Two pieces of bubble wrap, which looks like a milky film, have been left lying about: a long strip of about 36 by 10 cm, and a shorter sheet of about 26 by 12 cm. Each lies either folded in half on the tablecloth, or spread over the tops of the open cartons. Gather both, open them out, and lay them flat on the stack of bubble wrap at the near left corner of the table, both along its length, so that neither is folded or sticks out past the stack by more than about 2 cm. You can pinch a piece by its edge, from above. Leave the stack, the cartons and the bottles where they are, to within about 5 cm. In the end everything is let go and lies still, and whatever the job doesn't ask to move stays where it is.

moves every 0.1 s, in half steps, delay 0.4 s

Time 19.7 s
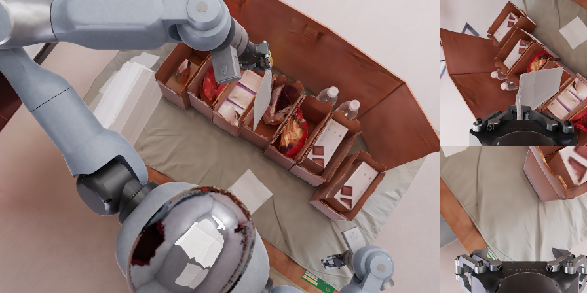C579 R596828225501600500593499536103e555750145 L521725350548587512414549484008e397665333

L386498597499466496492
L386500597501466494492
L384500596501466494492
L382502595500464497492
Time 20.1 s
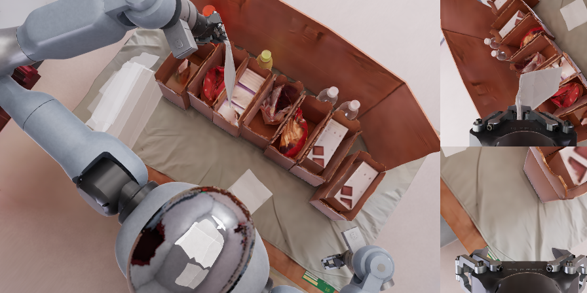C579 R596828225501600500593499536103e555750145 L499726367546586521420550467008e383687327

L371510599500462500492
L378524594497464500492
L386528592499464498492
L402542586499468498492
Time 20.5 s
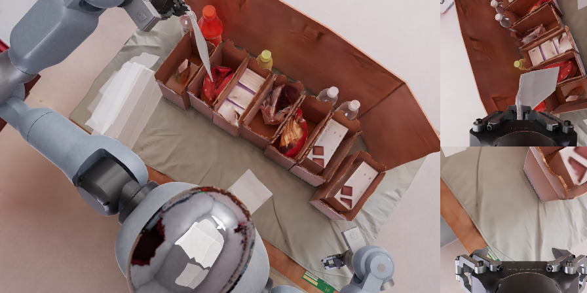C579 R596828225501600500593499536103e555750145 L475726387541585533432553450008e378705320

L414556579497470500492
L427576571494474502492e491482489
L438586567494478502492e492474494
L451590556495484504492
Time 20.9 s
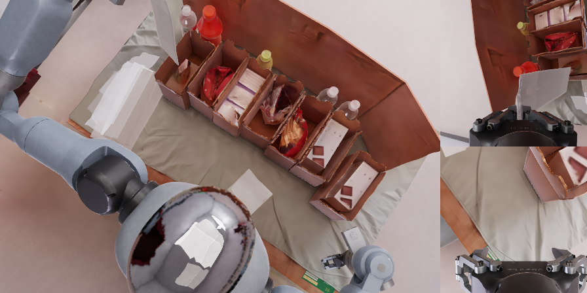C579 R596828225501600500593499536103e555750145 L449733407531585543448553433008e374707313

L460590549495486504492
L475588539495492504492
L487586531495494504492
L495576522
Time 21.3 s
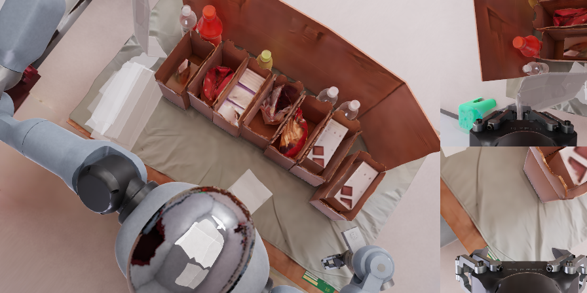C579 R596828225501600500593499536103e555750145 L439748419525586545457551426008e373705313

L497566518
L499548514497500503492
L498536510
L499516508
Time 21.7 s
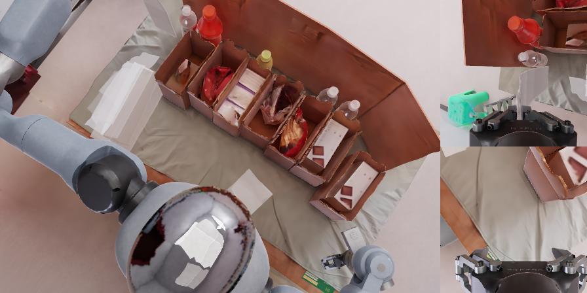C579 R596828225501600500593499536103e555750145 L437765425522587543459549423008e374702315

L496508501
hold
hold
hold
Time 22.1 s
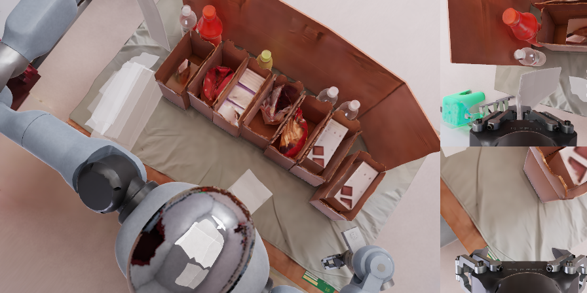C579 R596828225501600500593499536103e555750145 L437773427521588542459547422008e375699318

L480516460
L458532418498500501492
L450548393493500501492
L459542397
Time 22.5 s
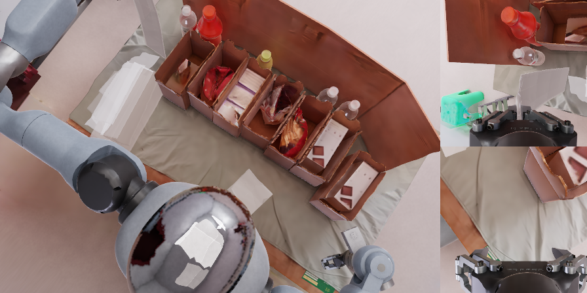C579 R596828225501600500593499536103e555750145 L437773427521588542459547422008e374701315

L457550398494502502492
L455558395488500505492
L456562399489500506492
L454568400489500506492
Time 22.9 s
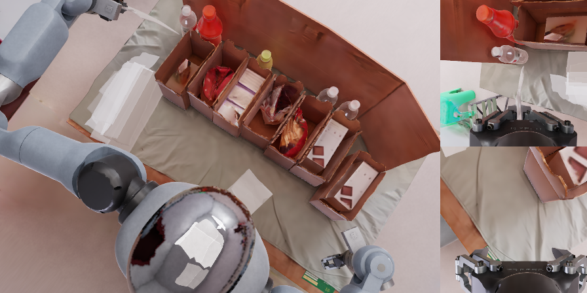C579 R596828225501600500593499536103e555750145 L425782406519590540458544421008e368709298

L459580407487502506492
L461588415487502506492
L462596420487500506492
L462600420485498507492
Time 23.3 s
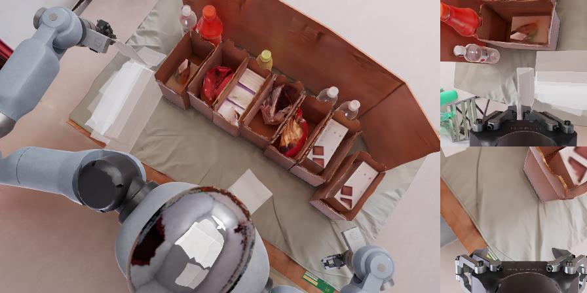C579 R596828225501600500593499536103e555750145 L416794388516593534457537418008e365713284

L460602424485500507492
L459602425487500506492
L459600425487498506492
L460598427485498507492
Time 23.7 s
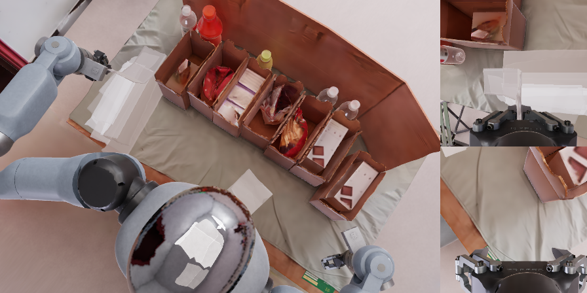C579 R596828225501600500593499536103e555750145 L408813371512596525455527415008e364713275

L464598434486498509492
L463598437486500509492
L465592438487500506492
L463586440488500507492
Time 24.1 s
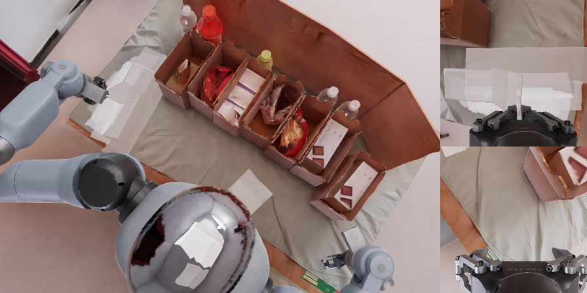C579 R596828225501600500593499536103e555750145 L401834356508599515454517413008e364714274

L468568449489498506492
L476550458493498504492
L475544464495500504492
L476544458494500505492
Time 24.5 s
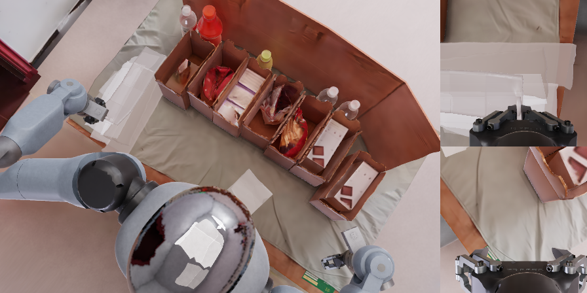C579 R596828225501600500593499536103e555750145 L394853343503600506453506412008e365718275

L487526475497498503528
L496508495500498500528
L500500503500500500522
L500500503500500500507
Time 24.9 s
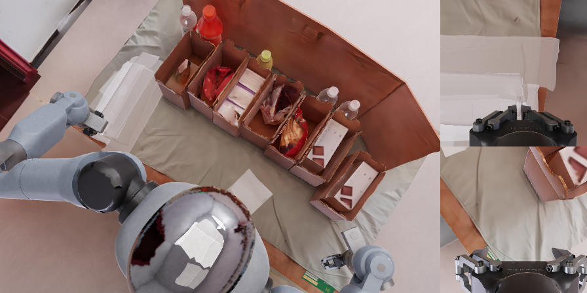C579 R596828225501600500593499536103e555750145 L389863334500600501453500412008e366721276

hold
hold
hold
hold
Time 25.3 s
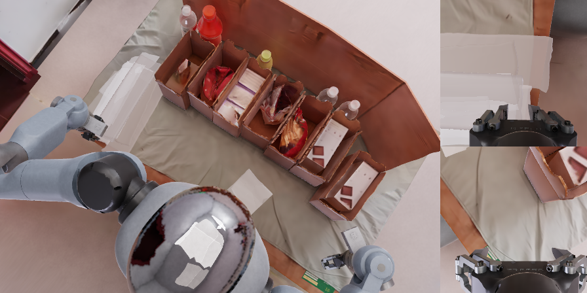C579 R596828225501600500593499536103e555750145 L388864333500600500453500412035e366720275

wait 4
L517444502
L534390500
L587408498502526499500
L626450486502548499500
L646476478500554497500
L646486475497554497500
L648492471497554497500
